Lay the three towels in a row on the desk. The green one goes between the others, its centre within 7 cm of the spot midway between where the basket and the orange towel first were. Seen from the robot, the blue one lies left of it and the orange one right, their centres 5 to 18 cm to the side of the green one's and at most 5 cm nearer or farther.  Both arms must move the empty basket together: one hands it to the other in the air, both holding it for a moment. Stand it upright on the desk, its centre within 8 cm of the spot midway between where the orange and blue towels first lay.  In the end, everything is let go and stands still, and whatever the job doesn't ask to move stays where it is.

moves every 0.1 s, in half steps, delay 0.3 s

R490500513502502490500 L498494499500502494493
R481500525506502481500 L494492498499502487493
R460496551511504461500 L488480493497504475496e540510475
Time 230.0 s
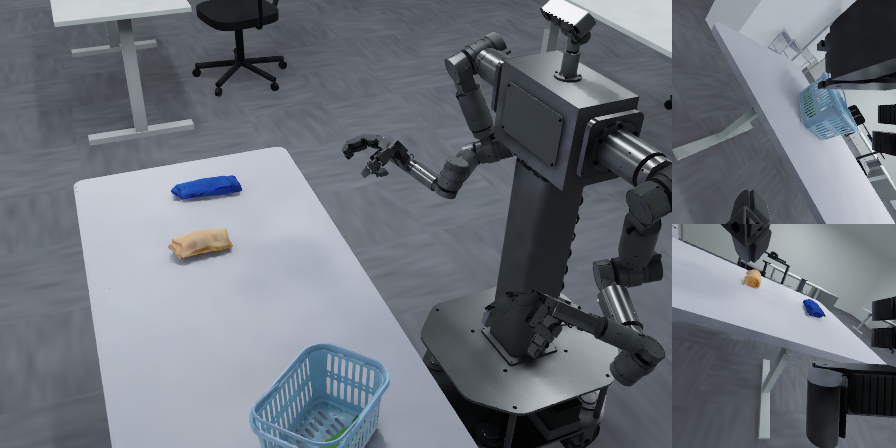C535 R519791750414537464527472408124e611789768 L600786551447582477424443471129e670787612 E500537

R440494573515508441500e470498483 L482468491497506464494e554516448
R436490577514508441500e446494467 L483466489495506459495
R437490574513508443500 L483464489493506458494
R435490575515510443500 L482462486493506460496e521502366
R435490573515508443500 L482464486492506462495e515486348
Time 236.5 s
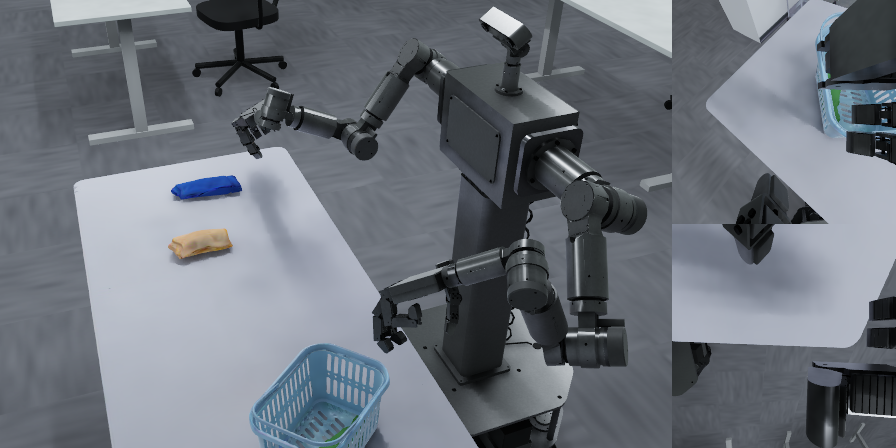C535 R441787781522598497481502402118e511761744 L542758526536588470407536492081e610757516 E500537

B520503498
B520503498
B520503499
B519503499
B519503499
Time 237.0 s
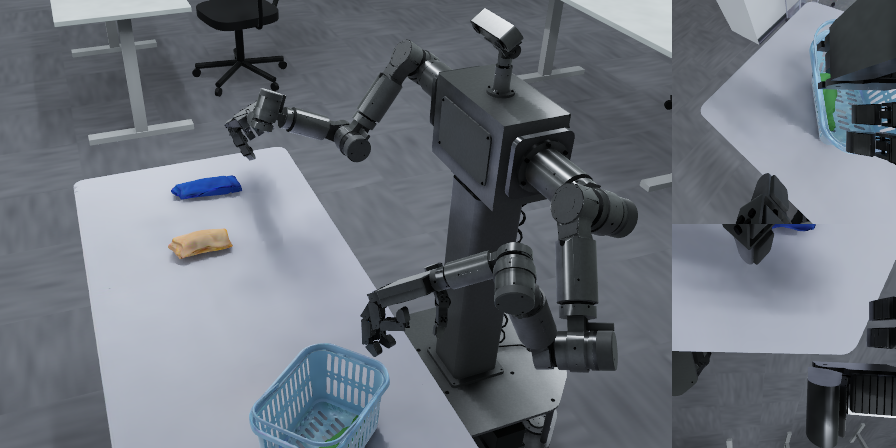C535 R436787779522598497481502402118e506761742 L537758524536588470407536492081e605757514 E500537

B519503498
B519503498
B519503498
B519503499
B519503499
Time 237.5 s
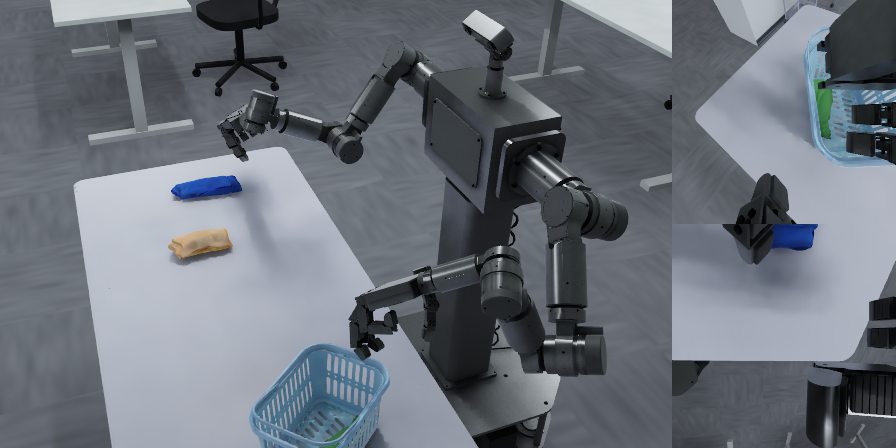C535 R431787777522598497481502402118e500761739 L531758521536588470407536492081e599757511 E500537

B519503499
B519503499
B519503498
B519503498
B519503498
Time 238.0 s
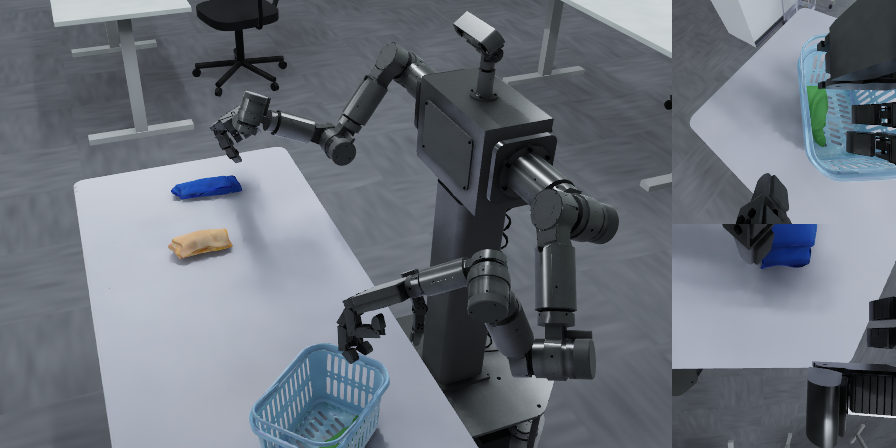C535 R426787775522598497481502402118e496761737 L525758519536588470407536493081e593757509 E500537

B519503499
B519503499
B519503499
B519503499
B519503498
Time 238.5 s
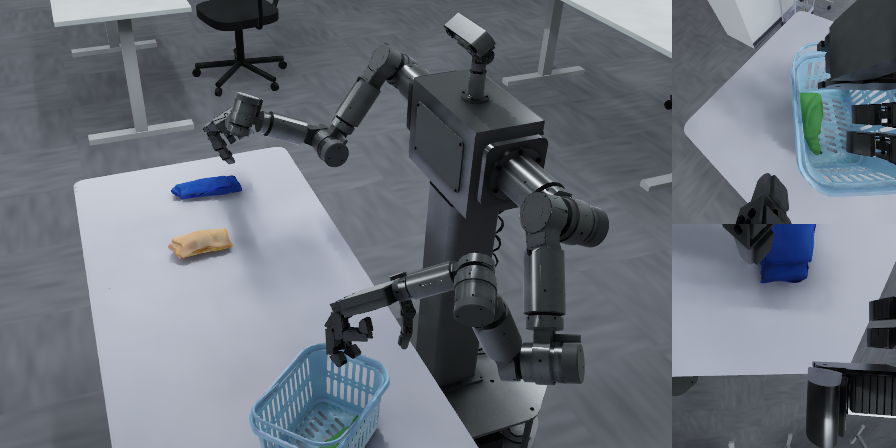C535 R421787773522598497480502402118e491761735 L519758517536588470407536493081e587757506 E500537

B520503498
B520503499
B520503499
B519503499
B519503498
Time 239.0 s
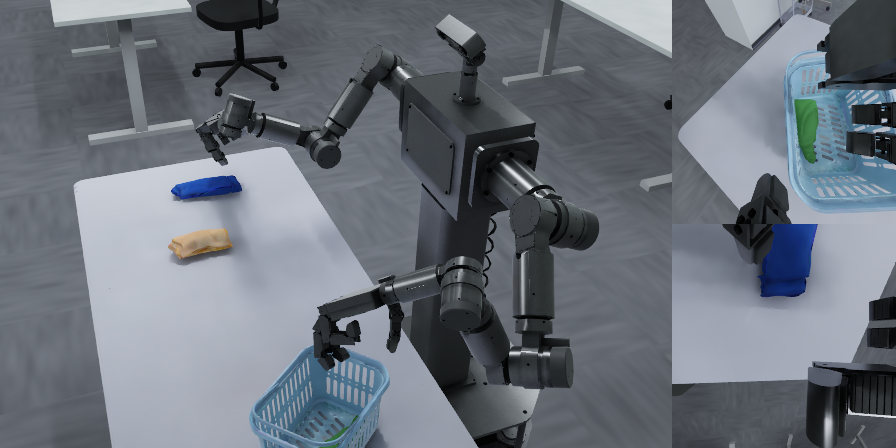C535 R416787771522598497480502402118e485761733 L514758514536588469407536493081e581757503 E500537

B519503498
B519503498
B519503499
B519503499
B519503499
